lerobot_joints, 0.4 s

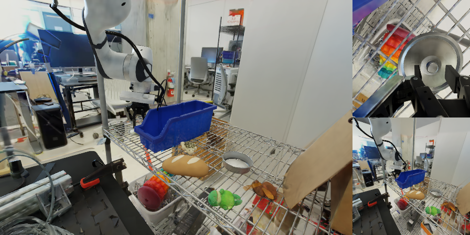R joints 28 58 12 -84 -9 140 -8, 544 445 25, -6 6 -100, -77 64 8, 40. Camera 226 -239 352, 58 74 -35, 80 -60 4
{"j1.pos": 27.8, "j2.pos": 57.5, "j3.pos": 12.1, "j4.pos": -83.7, "j5.pos": -9.4, "j6.pos": 139.9, "j7.pos": -8.5, "grip.pos": 45}

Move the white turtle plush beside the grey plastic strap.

{"j1.pos": 27.0, "j2.pos": 56.4, "j3.pos": 12.8, "j4.pos": -84.4, "j5.pos": -9.5, "j6.pos": 139.4, "j7.pos": -8.6, "grip.pos": 45}
